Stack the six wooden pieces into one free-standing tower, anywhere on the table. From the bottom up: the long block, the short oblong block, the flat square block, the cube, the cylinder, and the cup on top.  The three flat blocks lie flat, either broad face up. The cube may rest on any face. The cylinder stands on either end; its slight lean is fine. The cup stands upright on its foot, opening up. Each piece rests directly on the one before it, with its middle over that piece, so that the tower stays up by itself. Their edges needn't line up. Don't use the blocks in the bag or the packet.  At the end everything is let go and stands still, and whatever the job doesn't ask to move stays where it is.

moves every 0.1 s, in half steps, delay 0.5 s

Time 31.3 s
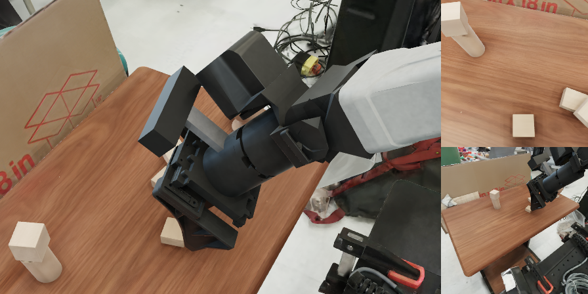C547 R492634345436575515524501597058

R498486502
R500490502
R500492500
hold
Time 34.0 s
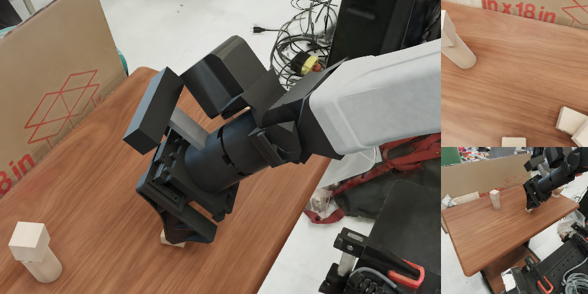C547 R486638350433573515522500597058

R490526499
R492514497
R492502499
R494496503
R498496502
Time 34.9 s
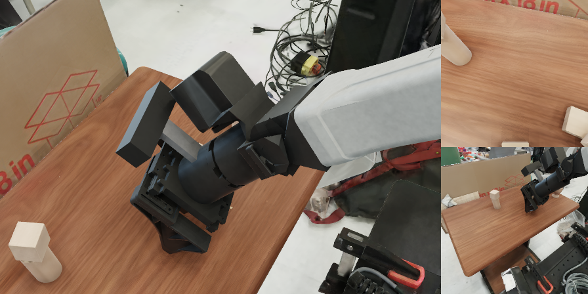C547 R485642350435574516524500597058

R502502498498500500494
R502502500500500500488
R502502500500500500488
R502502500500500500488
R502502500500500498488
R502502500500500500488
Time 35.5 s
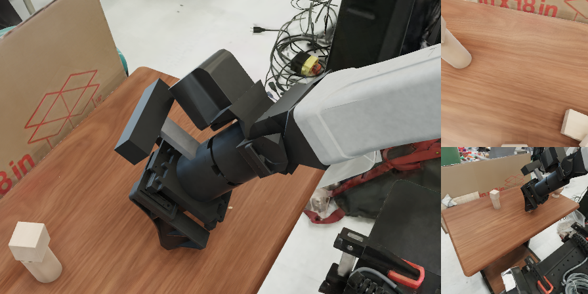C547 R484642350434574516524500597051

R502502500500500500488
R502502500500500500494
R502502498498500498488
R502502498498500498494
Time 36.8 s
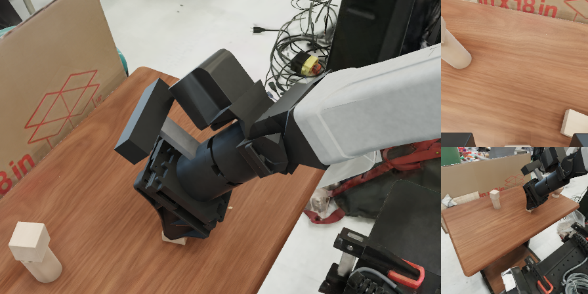C547 R484641350434573516524500597025

R522458590502512502500
R514482562500508500500
R515508542496504497500
R512518532495502495500
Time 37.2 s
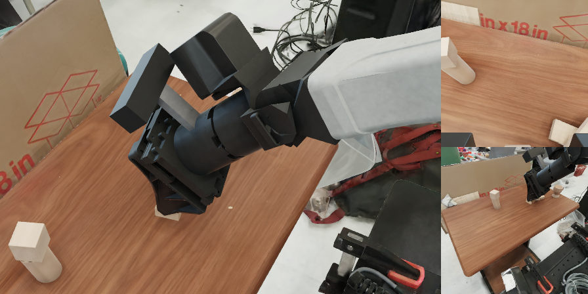C547 R483631352432571519525499597025

R510512534
R509502536498500500500
R510496534500500500500
R506494529
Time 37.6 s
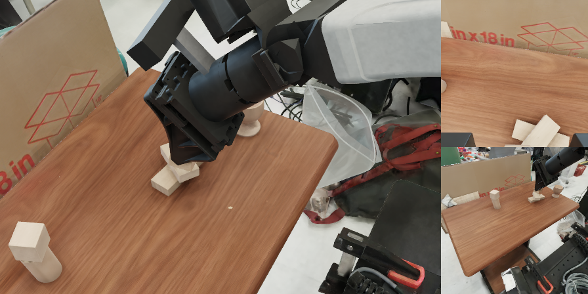C547 R487625365434571524533499594025

R501494520
R502494518500498502500
R503492521
R505490525
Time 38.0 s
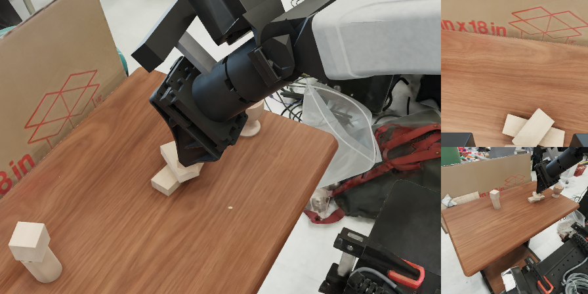C547 R489629368437574523535501594025

R505490523
R504492517
R501492510
R499494508
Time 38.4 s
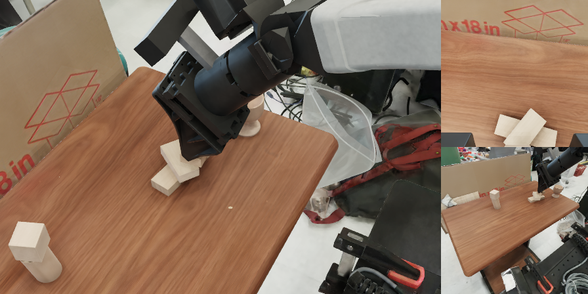C547 R490629371438575524536501593025

R499494508
R499492506
R501492506
R501494504
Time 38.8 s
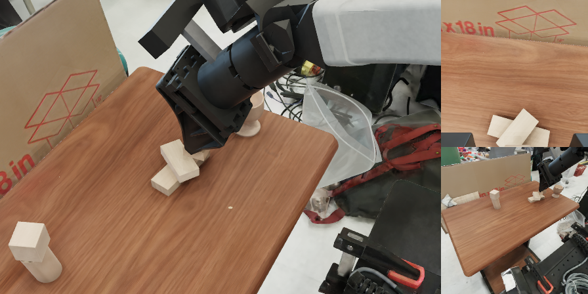C547 R490629373438575524537501593025

R500496502
hold
hold
hold
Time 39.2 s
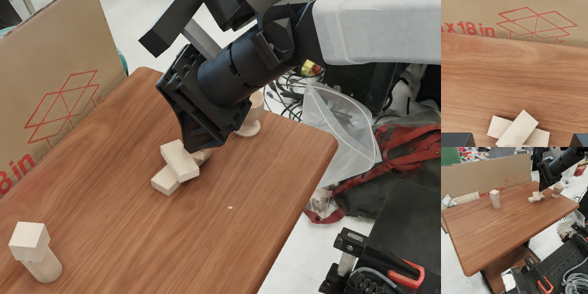C547 R490629373437574523536501593025

R492500503500502500500
R485502504
R473508508
R469514508
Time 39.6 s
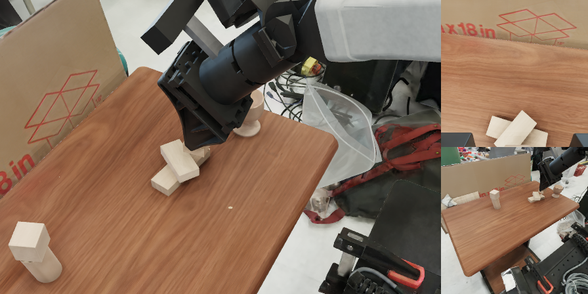C547 R490628374437574523535501594025

R475516505
R478516497
R481514493
R483516494
R487520490
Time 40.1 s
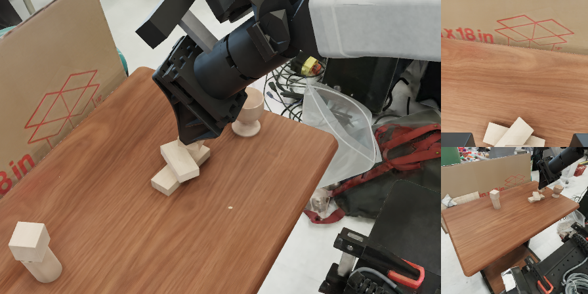C547 R488628376436573523535501594025

R489520489
R491520491
R491524489
R494528487
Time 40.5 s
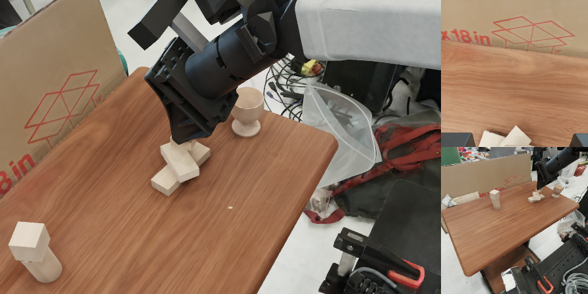C547 R486630378436573523535501594025

R496534485497504496500
R498534482497504494500
R498532482497504494500
R498528482497504494500
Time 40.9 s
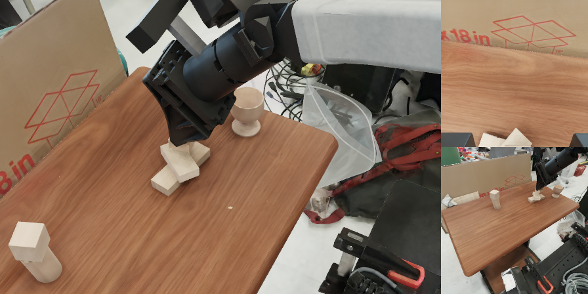C547 R485631378436573524535500594025

R500528482495504495500
R502528482495504495500
R502528482495504495500
R502528482495504493500
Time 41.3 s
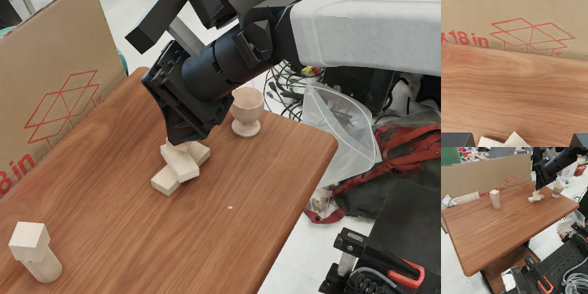C547 R485631379435572524535500594025

R502520488497502496500
R503510494
R504504499
hold
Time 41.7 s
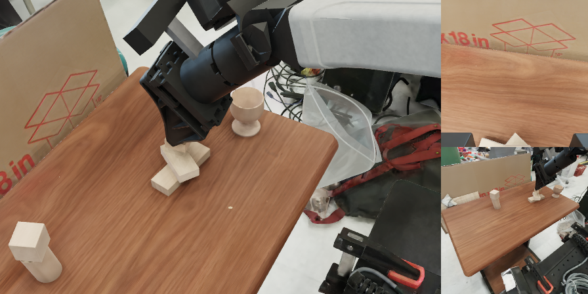C547 R484632378435572525535500594025

hold
R502500500500500500532
R502500500500500500532
R502498502500500500522
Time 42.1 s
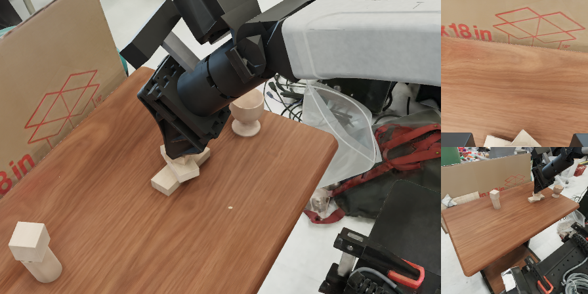C547 R484635376437574524536501593025

R499494504
R499492504
R499492504
R499494504
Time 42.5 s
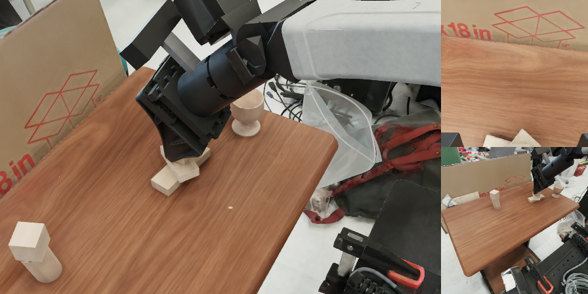C547 R484635376437574524536501593045

R499492504
R495450507507500507500
R489406511512500514500
R488374513516500516500
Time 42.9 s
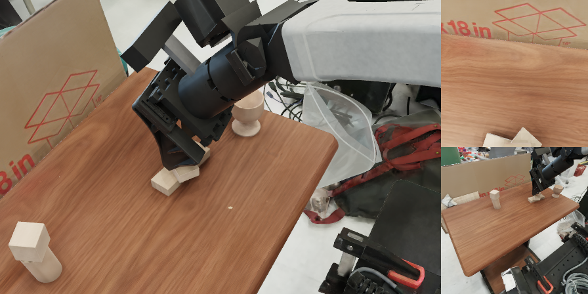C547 R485635376438575524536501593057

R486340512519500521500
R486354512519500521500
R475376491516496518500
R468404466512492516500
R460428438506488513500
R451440415503486510500
R446444406501484510500
R462448434501488510500
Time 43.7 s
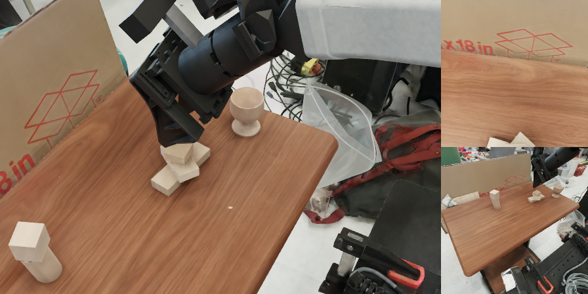C547 R484624377434570527536498593057

R466448439503490510500
R464450435502490512500
R460450422500488512500
R465450431500488512500
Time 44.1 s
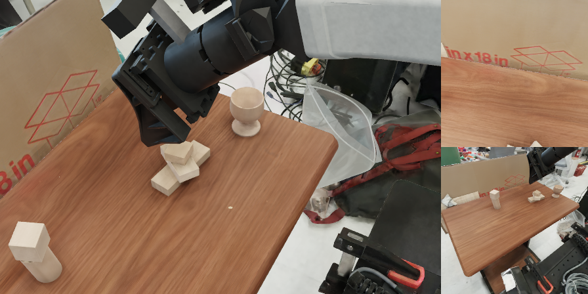C547 R478619369431568525532498595057

R463450429502488512500
R463452429504488515500
R458452418504488517500
R468454433502490514500
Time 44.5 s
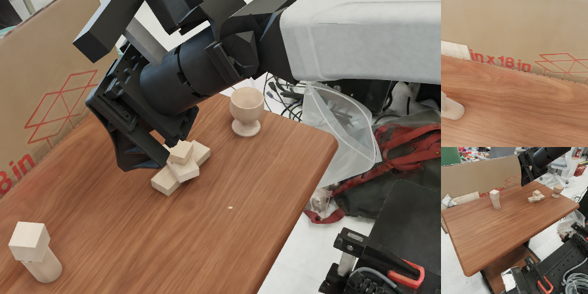C547 R473619359428567520527499596057

R470456434502490512500
R473454442504492513500
R473454444504492513500
R480454453502492512500
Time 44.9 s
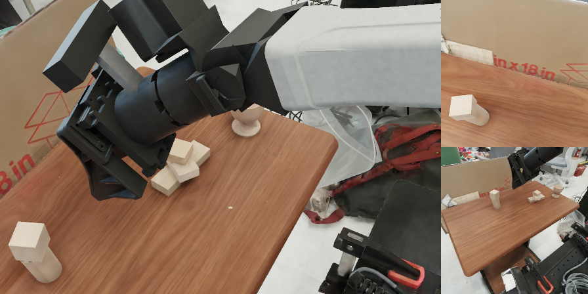C547 R467618349425564516521500598057

R483454459503494510500
R486456468503496510500
R487454474503496510500
R493462479503498508500
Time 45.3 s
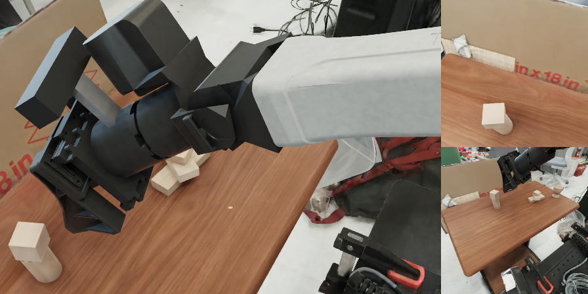C547 R462619339422561512515500599057

R496470485501498506500
R500476488
R499478490501498504500
R499484490502498502500
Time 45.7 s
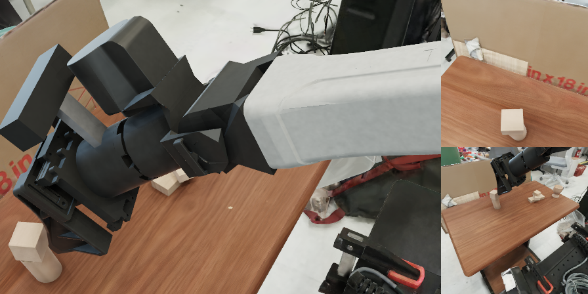C547 R459619334421560510512500599057

R499488490500498500500
R499488490
R497486490
R495484491
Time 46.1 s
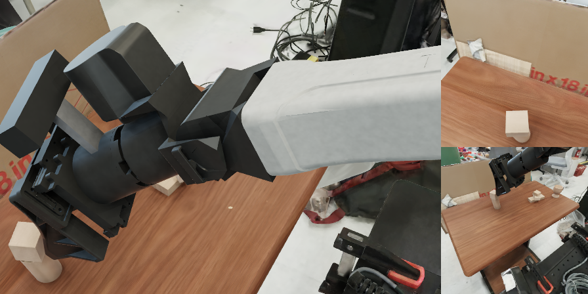C547 R458619333420560509512501599057

R495484491
R495484491
R495484491
R495484491
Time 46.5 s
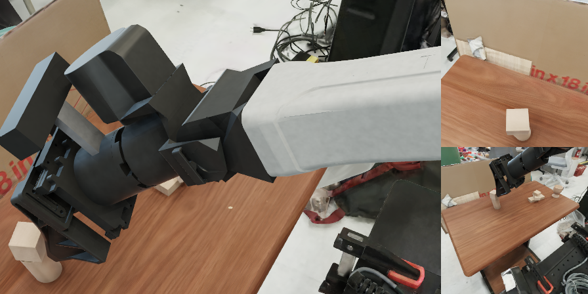C547 R459620333421560509512501599057

R495484493
R496484497
R498484502
R498484502
R497484504
R497484504
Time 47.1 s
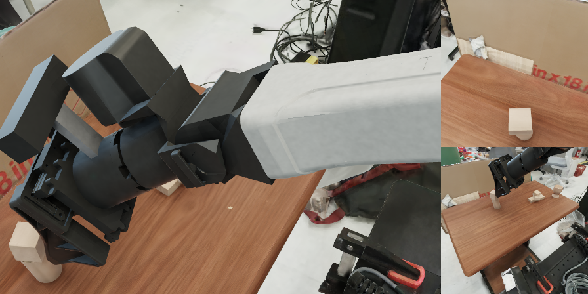C547 R459620332421561508511501599057

R498484502
R498484502
R498486502
R498490502
R500494502
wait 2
R487498504502500502500
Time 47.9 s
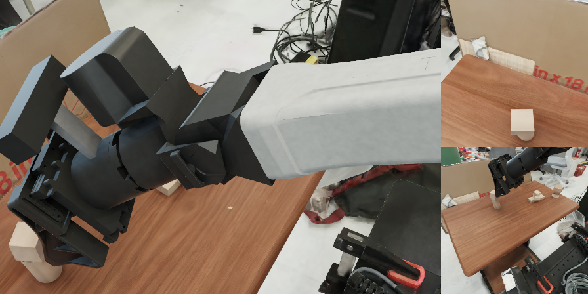C547 R458619332421560508511501599057

R475498507501500504500
R458510511
R454536510500500500500
R459568507497498496500
R476598499494498487500
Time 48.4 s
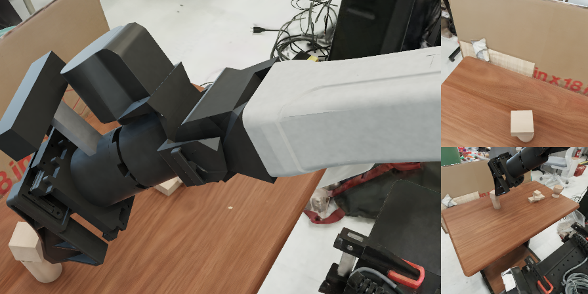C547 R458618332420560508511501599057

R486606498492500485500
R488594498494500485500
R488582498494500487500
R490578497493500489500
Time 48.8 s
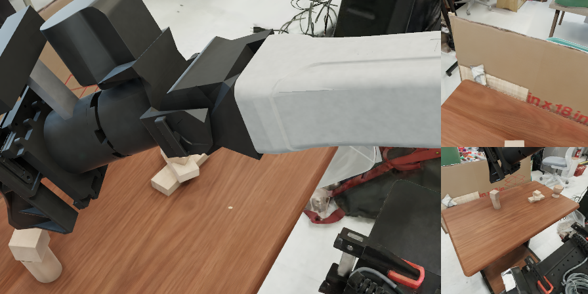C547 R451608335415552511511497599057

R497582496494500487500
R501590494494500487500
R501588492494500487500
R503588492494500487500
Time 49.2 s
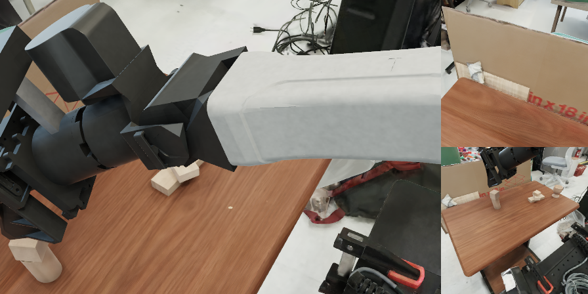C547 R448614335416553510510498599057

R503588492494500485500
R503586492494500487500
R503584492494500487500
R503580492494500487500
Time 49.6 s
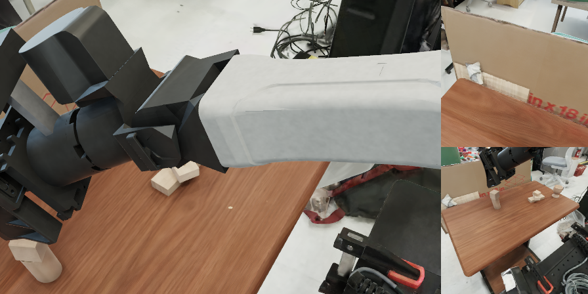C547 R447615336416554510510498599057

R503578492494500487500
R503576492494500487500
R503576492494500487500
R505568493495500489500
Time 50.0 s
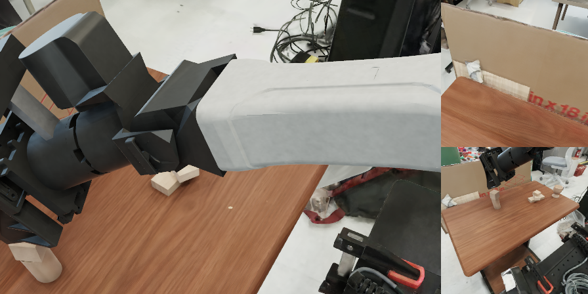C547 R447616336416554510510498599057

R505546495497500492500
R504520499
R504504501
R504504501
hold
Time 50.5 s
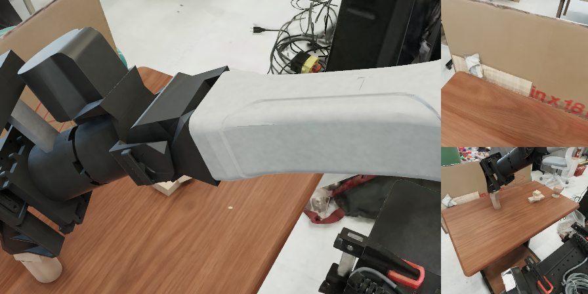C547 R447622335418557508510499600057

R502504500
R502502500
R502504500
hold
R502502500500500500494
R502502500500500500494
R502502500500500500488
R502502500500500500488
R502502500500500500488
R502502500500500500488
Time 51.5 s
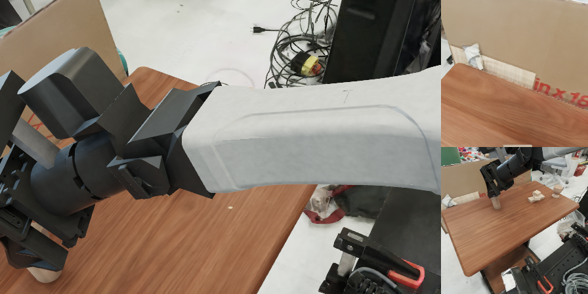C547 R447625334419559508510500600055

R502502500500500500488
R502502500498500500488
R502502500498500500494
R502502500500500500488
